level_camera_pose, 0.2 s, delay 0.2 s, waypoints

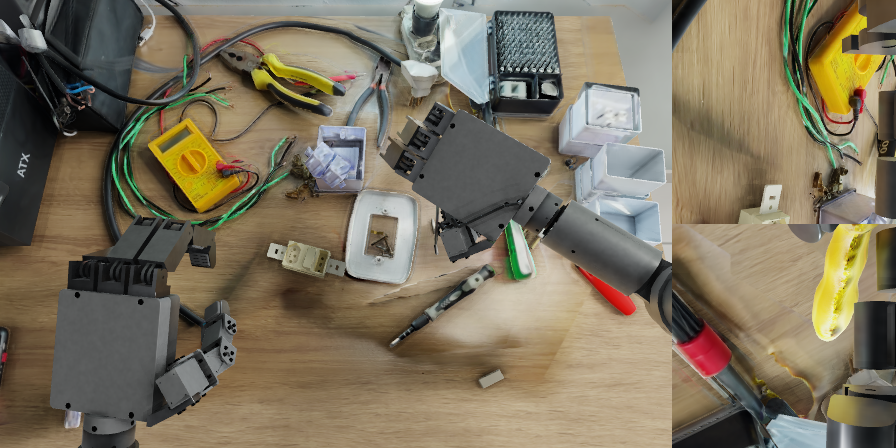R 124 543 256, 12 92 36, 45 27 -85, 13, tips -59 -77 127, -63 -102 126, -33 -103 110, -5 -90 65. L -148 494 108, 40 84 36, -35 -22 91, 36, tips -58 86 125, -61 127 121, -39 153 127, -11 105 32. Camera 619, -2 94 33, 100 2 0
R531636314512592536545527415013t500500500i500500500m500500500r500500500 L463624277540584536465478591036t500500500i500500500m500500500r500500500

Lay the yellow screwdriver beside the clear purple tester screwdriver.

R513629294448585495511501401011t500502502i500501500m500501499r500500499 L463623278535585539469472591036t500501499i501498499m501498500
